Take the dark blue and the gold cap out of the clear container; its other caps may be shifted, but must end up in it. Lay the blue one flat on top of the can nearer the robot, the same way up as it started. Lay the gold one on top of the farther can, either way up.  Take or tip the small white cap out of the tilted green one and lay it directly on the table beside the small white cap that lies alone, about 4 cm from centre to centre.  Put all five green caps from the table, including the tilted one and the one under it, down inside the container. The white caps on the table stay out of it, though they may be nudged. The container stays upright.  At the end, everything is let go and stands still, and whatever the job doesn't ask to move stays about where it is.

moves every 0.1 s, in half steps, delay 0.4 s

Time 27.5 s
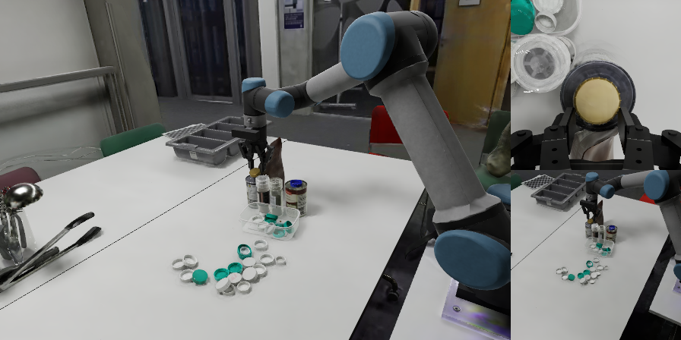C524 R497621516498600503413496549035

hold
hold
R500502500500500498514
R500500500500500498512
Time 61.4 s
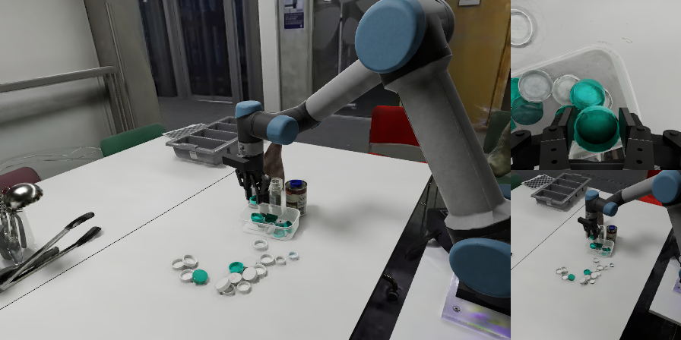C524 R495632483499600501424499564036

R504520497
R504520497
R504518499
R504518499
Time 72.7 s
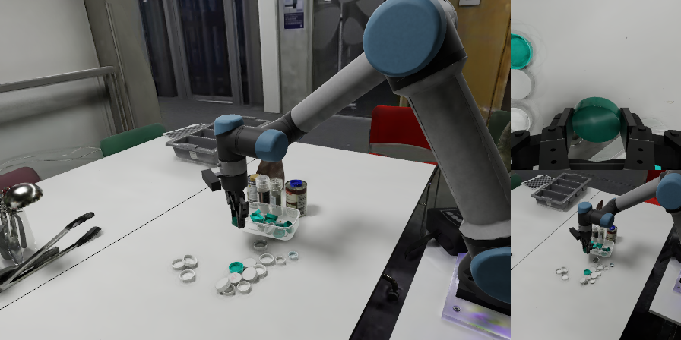C524 R487635460500600500455500589037

R509502505
hold
hold
hold
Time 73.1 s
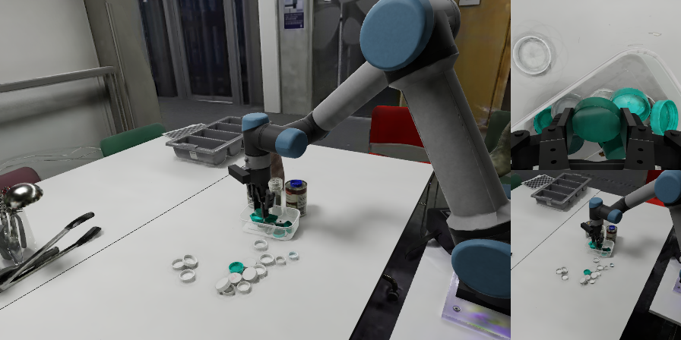C524 R500638472500600500448500585037

R500512498
R500524498
R500534500
R500532498
R502526498
R501522496
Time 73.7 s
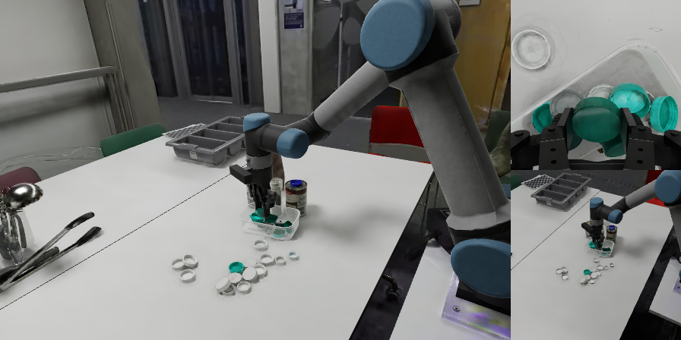C524 R500639473500600501448499585037

R503522496
R503520496
R503518496498500498515
R501516496498500498515
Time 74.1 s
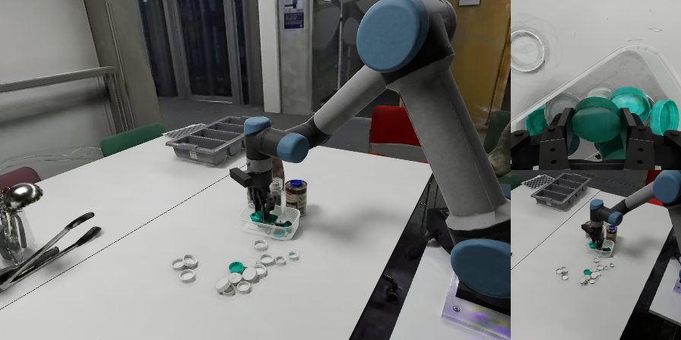C524 R500641473499600501448499585037

R501494492498500498515
R499466490498500498508
R488444473498510500500
R477436461500522500500
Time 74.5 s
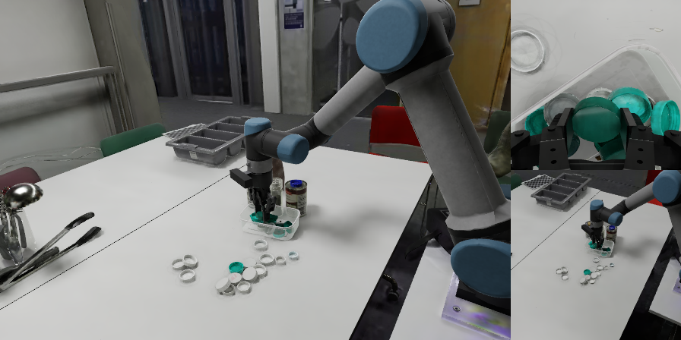C524 R500642473499600501448499585044

R466432440500532502500
R461426435502536502500
R461426431502534502500
R463428432502534502500
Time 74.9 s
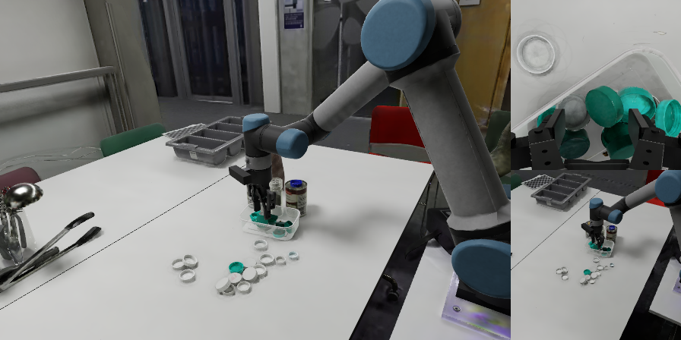C524 R498635467501600499455501589052

R476450459500520502500
R488470483500510502500
R496486503
R496488501
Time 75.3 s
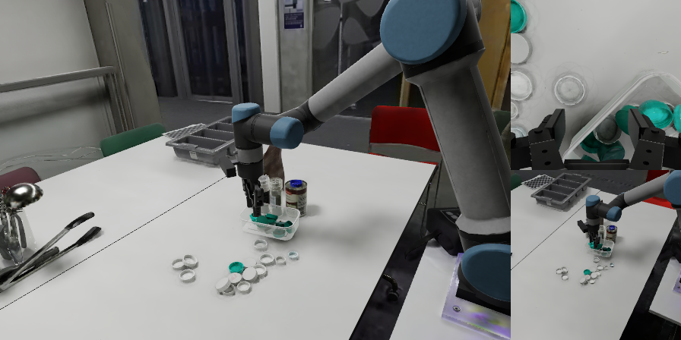C524 R492624455501600499474501597052

R498490500
R498490500
R498492500
R498494500
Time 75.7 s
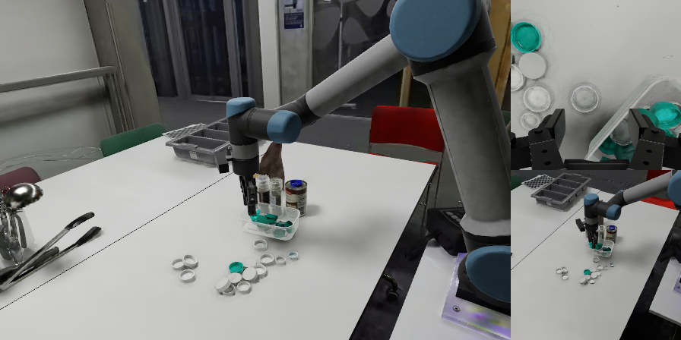C524 R492623454501600499477501597052

R498496500
hold
hold
hold
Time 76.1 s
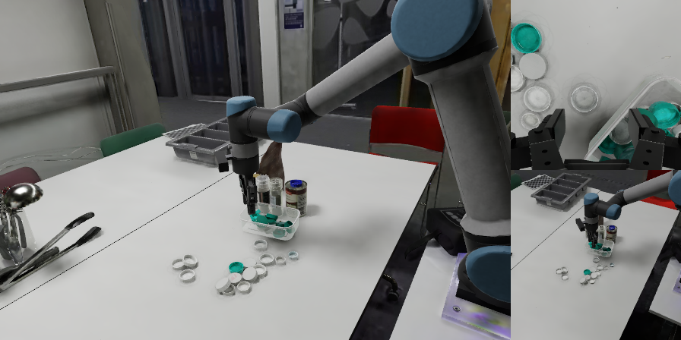C524 R491622454500600499477501597052

R470532454500478500500
R419594361500440500500
R403622317500424500500
R441590373500450498500
R488538457500484498500
R506516499
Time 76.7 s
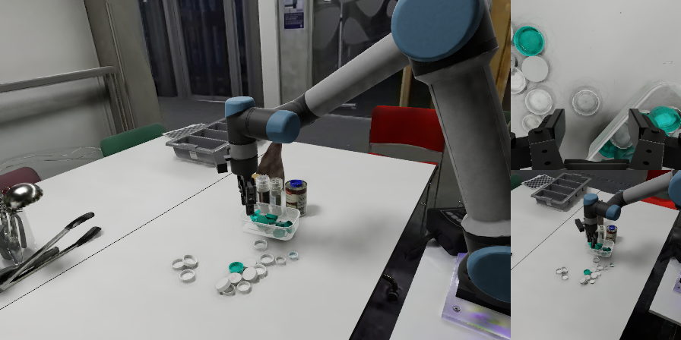C524 R485626446499600500464500593052

R506516499
R504514499
R504514499
R504510499
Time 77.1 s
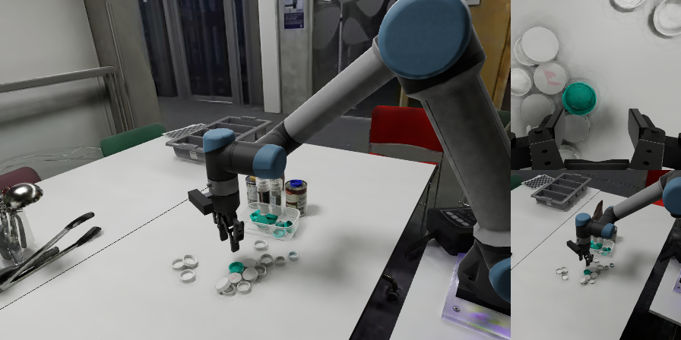C524 R478636430499600500444499583052

R502508500
R502506500
R500504500
hold
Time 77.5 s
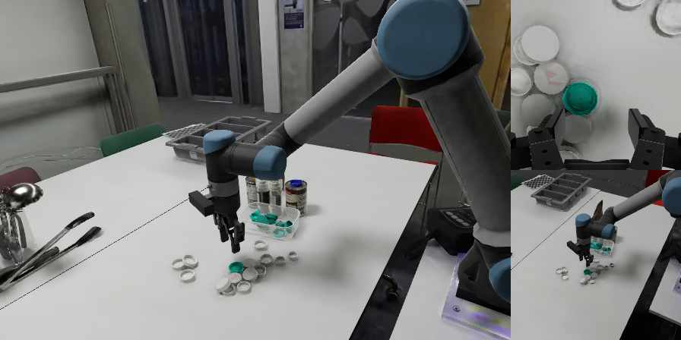C524 R478636430500600500444500583052

hold
R500512500500500500464
R500524502500500500464
R502534502500500500467
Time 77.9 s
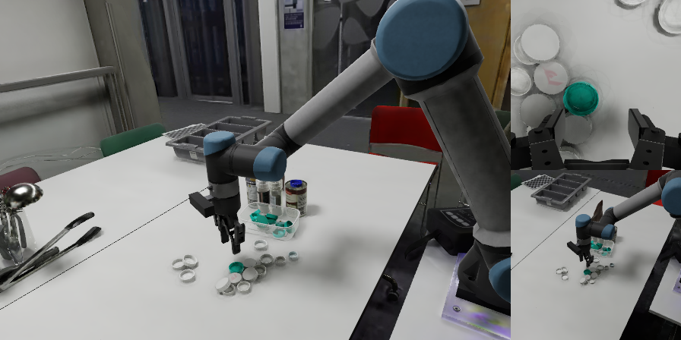C524 R478637430500600500444500583052

R502524500500500500483
R502524500
R500526500
R502526500
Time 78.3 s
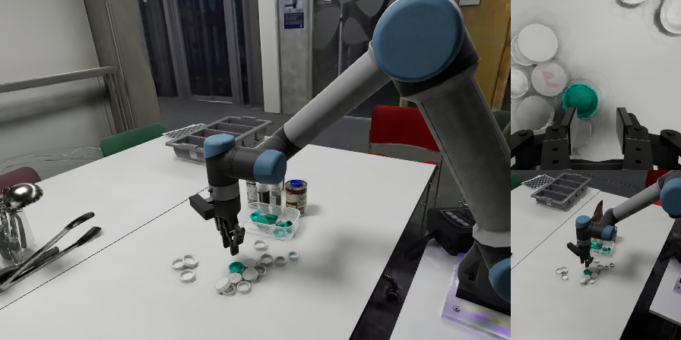C524 R478641430500600500444500583017

R502526498
R502528498
R500536498
R500528498
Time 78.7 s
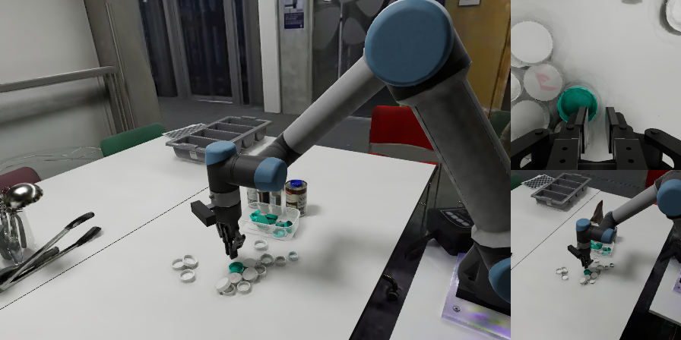C524 R478645430500600500444500583016

R502518498
R502510498
R502508498
R502506498
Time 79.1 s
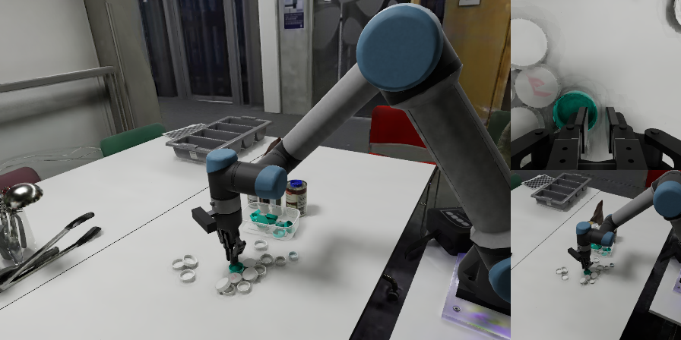C524 R478650430500600500444500583016

hold
hold
hold
hold
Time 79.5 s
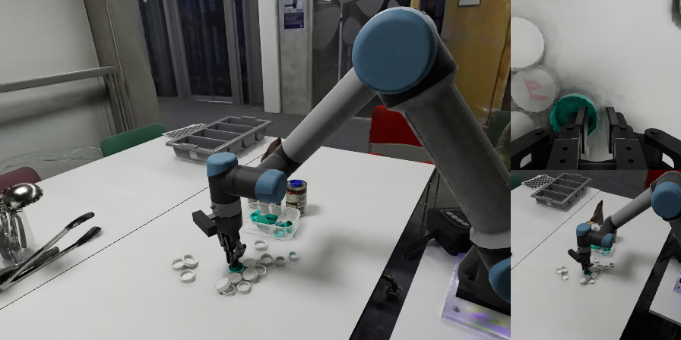C524 R478651430500600500444500583016

R500500498500500500484
R500500500500500500484
R500500500500500500487
R500500500500500500494
R500488500500500500494
R500476500500500500494
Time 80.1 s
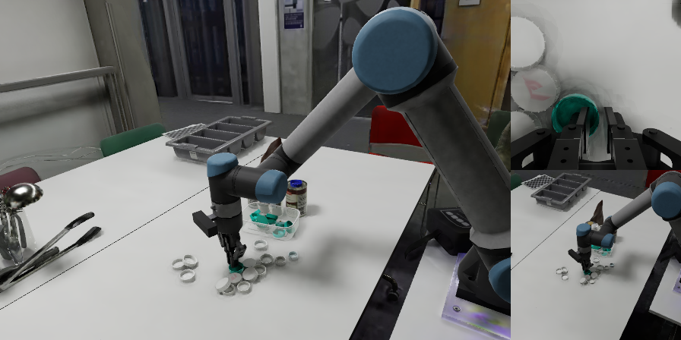C524 R478651430500600500444500583006

R510456511500496500494
R515438522502494500494
R528426541504480501494
R535424552506470501494
R547420566508460501494
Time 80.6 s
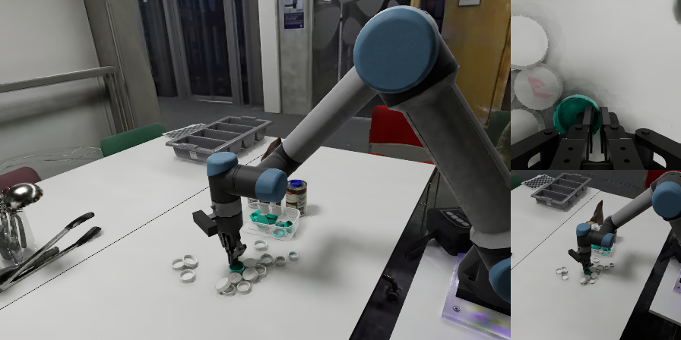C524 R479649430501600500444501583006

R552414572508462501494
R554414572508462501494
R551418568508464501494
R532444542506478501494
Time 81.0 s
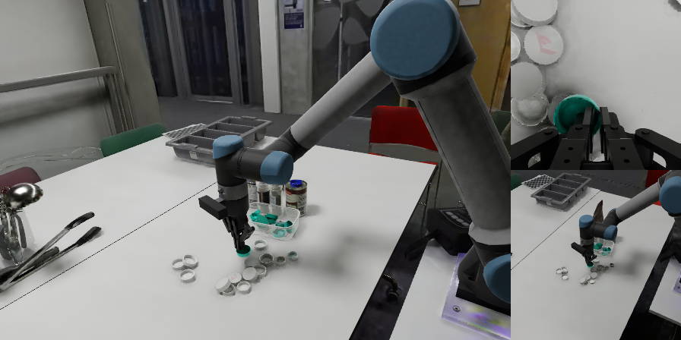C524 R486638438501600502431499573006

R515468520502492502494
R500486502
R500486502
R498484500
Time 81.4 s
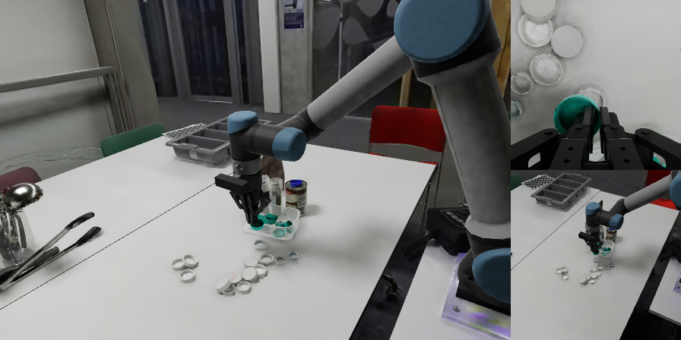C524 R495627450501600507417497556005

R498484500
R498488500
R498494502
R498496502
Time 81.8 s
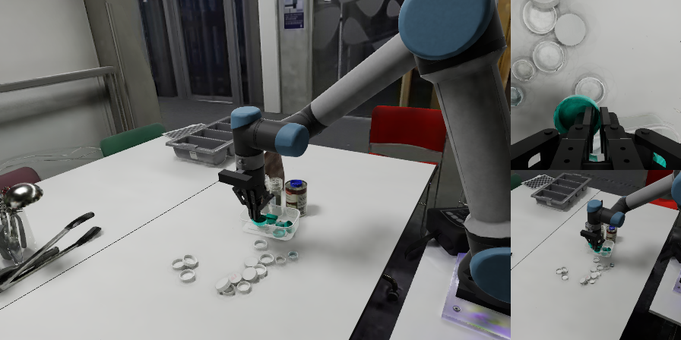C524 R495626450501600506418497556005

hold
hold
hold
hold
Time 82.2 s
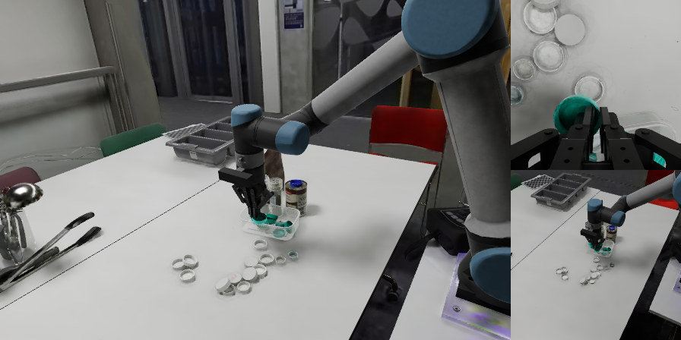C524 R495625450500600506418497557005

R505502509502498500494
R520512532502492500494
R543526563502484500494
R562538589502478500494
R578546601504476499494
R588552597504476497494
R588552587504476497494
R575548567501480496494
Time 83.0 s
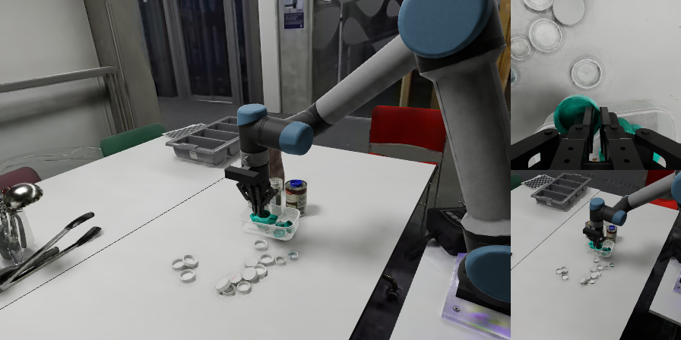C524 R501628459499600508413495550005

R552538542501486496494
R526526515499494496494
R512520500
R506518497
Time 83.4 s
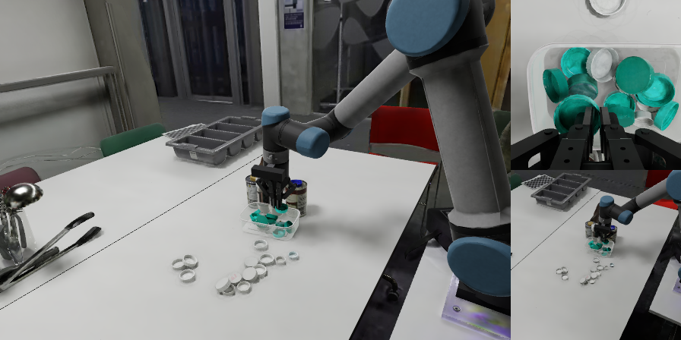C524 R515634476498599512407494536005

R506516497
R503516496
R503516496
R504512497
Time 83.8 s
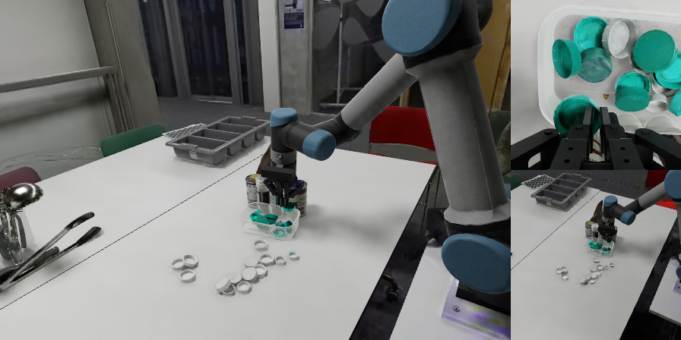C524 R518635479498599512406494533005

R502506498
R502504498
hold
hold
hold
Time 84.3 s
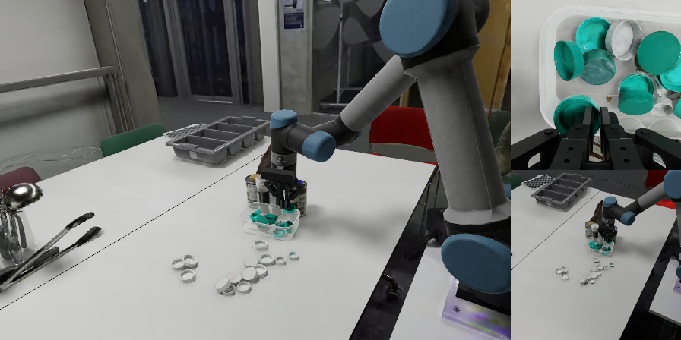C524 R518637478499599511406495534005

hold
R500512500
R498524500
R498524500
R500524500
R500526500
R500534498
R500526500
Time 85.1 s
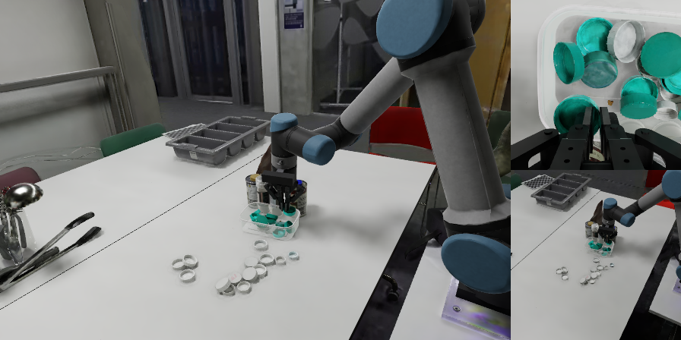C524 R518640478499599511406495534005

R500516498
R500508500
R500506500
hold
